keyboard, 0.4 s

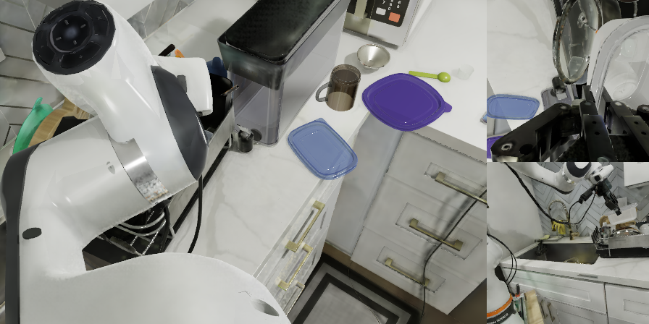R -111 510 448, 8 88 46, -80 -22 56, 10. Camera 765, 0 79 61, 100 0 0

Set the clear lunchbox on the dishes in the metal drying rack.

> a33 f6 w22 i1 x10
